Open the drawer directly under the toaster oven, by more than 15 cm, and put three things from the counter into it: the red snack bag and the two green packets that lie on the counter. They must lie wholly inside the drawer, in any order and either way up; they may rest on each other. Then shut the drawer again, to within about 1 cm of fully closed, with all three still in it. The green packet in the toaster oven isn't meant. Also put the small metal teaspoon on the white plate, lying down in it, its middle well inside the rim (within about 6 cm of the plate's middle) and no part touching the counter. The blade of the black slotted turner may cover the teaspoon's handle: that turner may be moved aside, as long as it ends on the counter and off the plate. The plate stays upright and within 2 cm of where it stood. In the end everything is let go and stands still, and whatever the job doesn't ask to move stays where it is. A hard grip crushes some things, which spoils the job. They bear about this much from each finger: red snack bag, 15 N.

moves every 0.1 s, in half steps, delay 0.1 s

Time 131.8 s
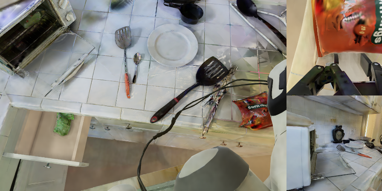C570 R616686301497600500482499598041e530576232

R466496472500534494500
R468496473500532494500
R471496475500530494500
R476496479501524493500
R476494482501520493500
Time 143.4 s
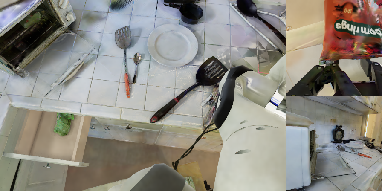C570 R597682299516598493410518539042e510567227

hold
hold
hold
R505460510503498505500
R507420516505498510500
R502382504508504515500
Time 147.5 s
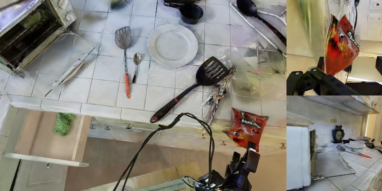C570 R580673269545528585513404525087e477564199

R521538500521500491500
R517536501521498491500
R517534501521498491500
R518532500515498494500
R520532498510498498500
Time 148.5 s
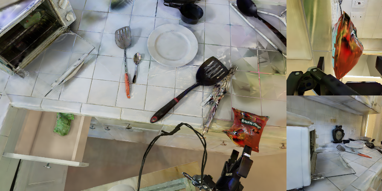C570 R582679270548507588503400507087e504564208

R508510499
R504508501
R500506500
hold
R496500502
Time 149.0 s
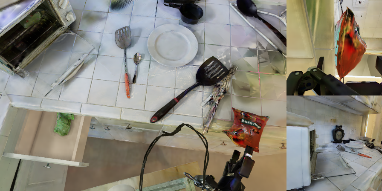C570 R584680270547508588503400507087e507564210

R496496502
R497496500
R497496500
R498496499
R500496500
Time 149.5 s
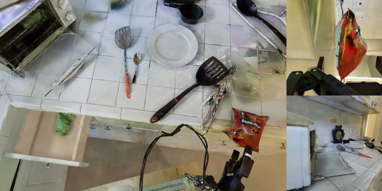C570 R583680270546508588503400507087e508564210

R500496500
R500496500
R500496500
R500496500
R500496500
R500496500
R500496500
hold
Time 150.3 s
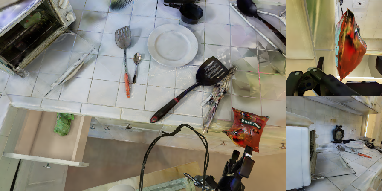C570 R583680270546508588504400507087e508564210

hold
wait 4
R502502510504500498500
R509502521505500497500
R516504534510500495500
R522510542510500495500
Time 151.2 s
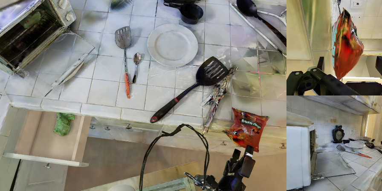C570 R584678270546505588503400505087e508564210

R522518539507500495500
R523522541
R523522538
R521518537
R518516534
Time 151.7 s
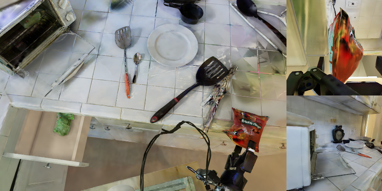C570 R586678275546501589502400500087e512566213

R518514531
R517514530
R517516530
R515518529
R512520523
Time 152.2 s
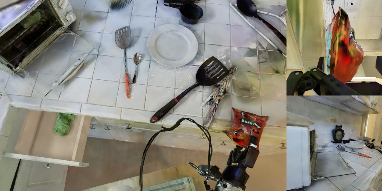C570 R588677278546500589501400499087e513566214

R510520519
R510522516
R510520513
R508522515
R507520514
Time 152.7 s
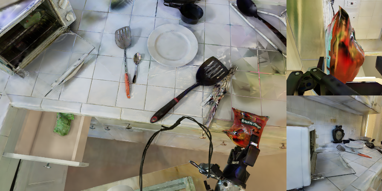C570 R588677279546500589501400499087e514566215

R504516511
R503510505
hold
R501498496
R498494496
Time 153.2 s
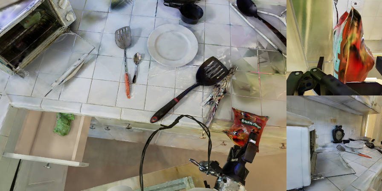C570 R589680281546501589501400501087e516567217

R498494496
R498494496
R498494496
R498494496
R498494496
R498494496
R498494496
R498494496
R498496496
R498496496
R497498497
R496500499
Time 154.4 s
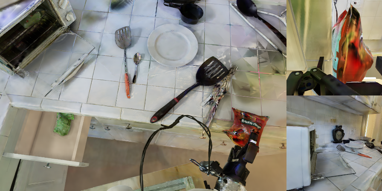C570 R590679281547501589500400501087e516567217

hold
hold
hold
hold
hold
R500500500503500500475
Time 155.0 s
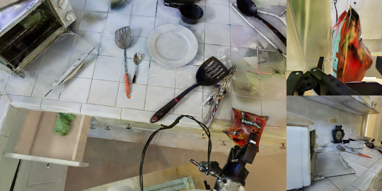C570 R589679281547501588500400501087e516567217

R500500500503500500475
R500500500503500500478
R500500500500500500488
hold
hold
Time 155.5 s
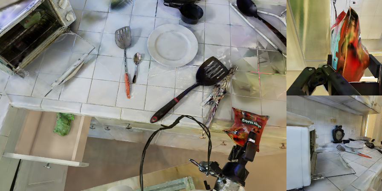C570 R589679280547500588500400500062e516567217

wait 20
R500502503500500500495
R502502501500500500495
hold
hold
hold
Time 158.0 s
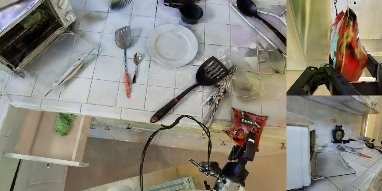C570 R589679280547501588500400501057e515567216

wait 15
R500484500
R500470497
R498452496
R500434494
R497440495
R495452493
R491470489
R489486488503502505500
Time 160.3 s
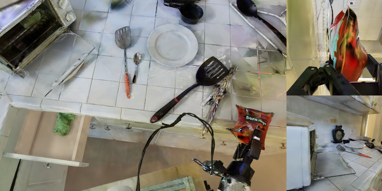C570 R591673281546500589497400501057e509565213

R486492488502502507500
R489494488502502507500
R491492489503500505500
R495490490
R498492490
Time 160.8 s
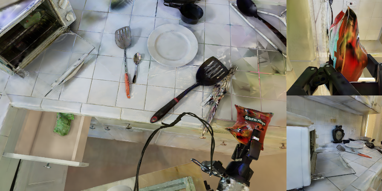C570 R589672281546501589500400501057e507564212

R503496490
R504500493
R504502495
hold
hold
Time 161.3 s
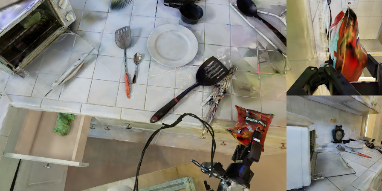C570 R589671280546500589500400500057e505564211

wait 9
R502490501492498504500
R501476498485496506500
R503458497475494511500
R500436497468492513500
R497418497467490514500
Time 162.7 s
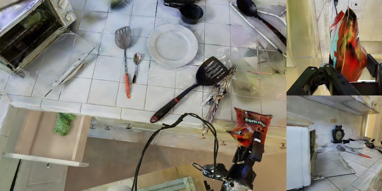C570 R589672279544510589505400508057e500563209

R493410496466492513500
R492412494466492513500
R490418494466494513500
R491430495470494511500
R493442496474496509500
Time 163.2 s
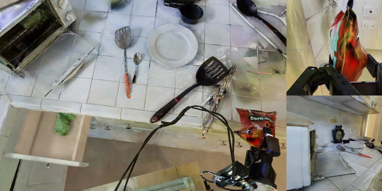C570 R589659278534533588512406531057e479564201

R494460498484498507500
R496478499490502505500
R497490500
R497496500
R496496502
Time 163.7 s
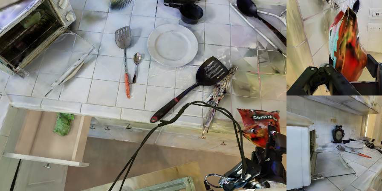C570 R589654277532542585515409539057e471565199

R496494502
R496494502
R496494502
R497494500
R498498499
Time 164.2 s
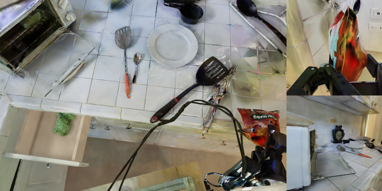C570 R589653278532543584516410540057e471565199

hold
R497502497
R497504500
hold
hold
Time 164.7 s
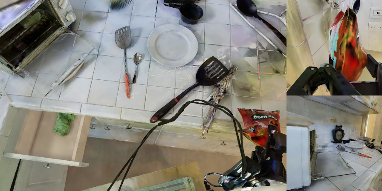C570 R589653278532543584516410540057e470566199

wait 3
R495498506501498498500e501500498
R483500523500494500500e504500495
R464502546499486502500e505500491
R438504576499478504500e510500485
R412506604498470509500e515500479
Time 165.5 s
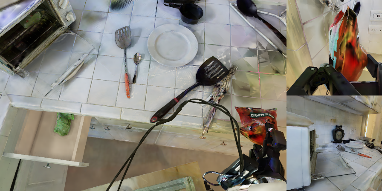C570 R586654281530543585515410541057e470566198

R385508623495462512500e520500473
R357510635492456512500e526500469
R331512640491452514500e530500468
R306512640490448512500e534500466
R281514632487446512500e538500467
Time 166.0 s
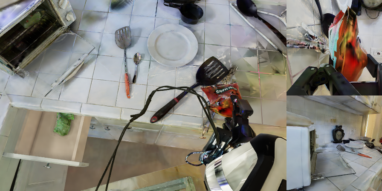C570 R562655304503547588509412547057e474566194

R259514618485442511500e544502467
R237514600484440510500e547502469
R223512577482438509500e551502470
R210512551482438506500e555502476
R298508525487456502500e541502482
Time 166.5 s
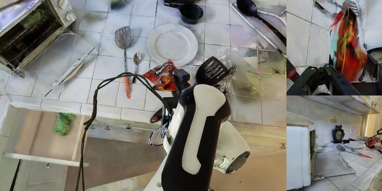C570 R514658325466554577494417556057e481566189

R295506507489456501500e543502487
R282506485487454500500e546502489
R244508464484446500500e555502491
R223508441483442499500e559502495
R229508417484442497500e560502501
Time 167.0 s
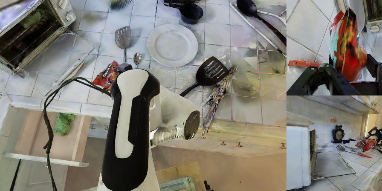C570 R469659325443560557475422557057e489566187

R250506399485444496500e559502505
R278506385488448495500e555502510
R303504377491452495500e552502513
R328504375492456494500e547502516
R354504379494460495500e541502516
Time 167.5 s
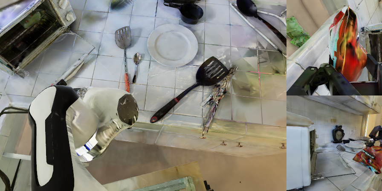C570 R423660305429565528453427550057e499566187

R380504388494466495500e535500517
R406504404495472496500e528500516
R433504425495478496500e522500514
R456502450497486497500e517500511
R476502472498492499500e509500508
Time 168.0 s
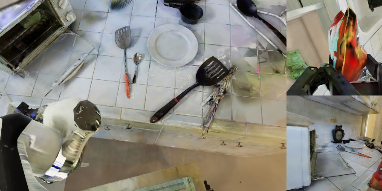C570 R403660287427568511441430541057e504567189

R489502485
R494502492
R495502493
R495500493
R495500493
R497500495
R497500497
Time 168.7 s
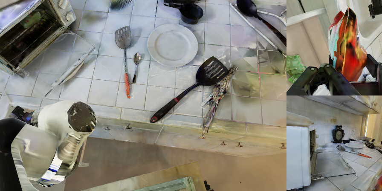C570 R401660284427568509440431540057e505567190

hold
hold
hold
hold
hold
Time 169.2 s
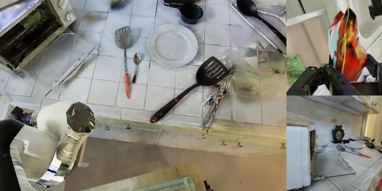C570 R400660284427568509440431540057e505567190

hold
hold
hold
R492530501
R485560503
R482572503
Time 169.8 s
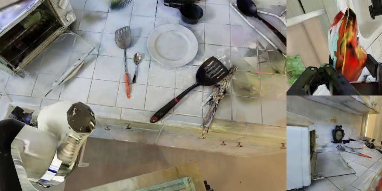C570 R400661284427568509441431541057e505566191

R478592508
R476600513
R472604518
R469606521
R469608524
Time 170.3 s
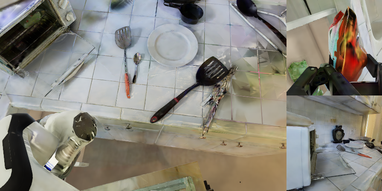C570 R398676282427568509441431542057e498564202

R471610525
R474612525
R477612525
R475610523
R478582523
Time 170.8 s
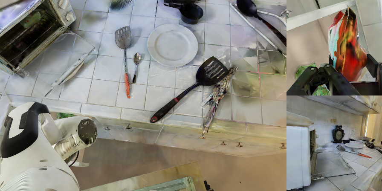C570 R396694282428569509440432542057e484563216

R481574523
R481566523
R482560521
R486558520
R489552519
